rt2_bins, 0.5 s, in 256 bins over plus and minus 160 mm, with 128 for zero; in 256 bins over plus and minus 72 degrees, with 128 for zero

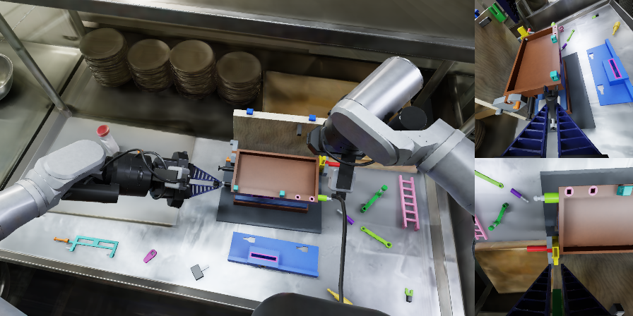R 511 -72 218, 21 1 -98, -6 100 -1, 16. L 419 169 160, 26 -87 -42, -90 -6 -43, 13. Camera 95 54 851, 50 10 -86, 19 -98 0

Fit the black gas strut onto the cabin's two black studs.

0 128 128 128 128 128 128 218 131 128 123 128 128 128 255
